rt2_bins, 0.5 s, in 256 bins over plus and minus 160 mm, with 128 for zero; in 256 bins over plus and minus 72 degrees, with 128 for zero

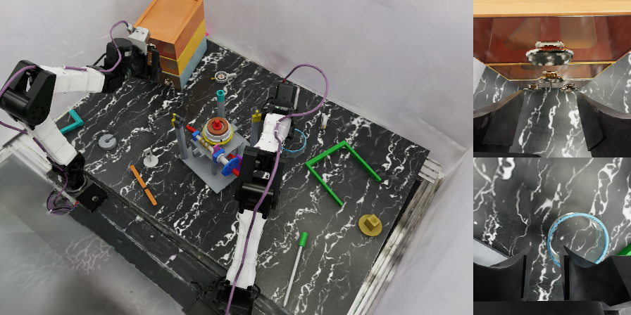R 511 -93 65, 53 23 -81, 39 -92 0, 37. L 428 377 137, 88 22 -42, 26 -97 3, 74. Camera -167 -423 1105, 42 31 -85, 60 -80 1

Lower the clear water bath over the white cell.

0 129 129 122 128 128 128 151 94 53 144 106 118 89 86
